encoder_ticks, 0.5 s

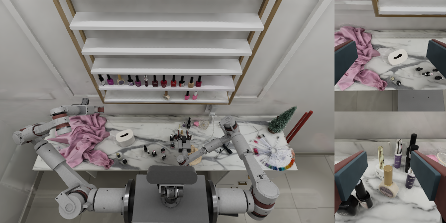R joints -22 93 -30 -99 2 102 120, 522 -105 123, 93 -1 -37, 0 -100 0, 53. L joints -26 44 -37 -118 -100 118 -74, 425 390 559, 57 -3 -82, 0 -100 3, 78. Camera -114 18 1359, 55 0 -83, 0 -100 1
1799,3110,1707,921,2065,3212,3415,53,1754,2545,1627,706,913,3395,1211,78

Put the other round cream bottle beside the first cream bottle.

1773,3114,1686,972,2037,3177,3428,35,1754,2545,1627,706,913,3395,1211,78
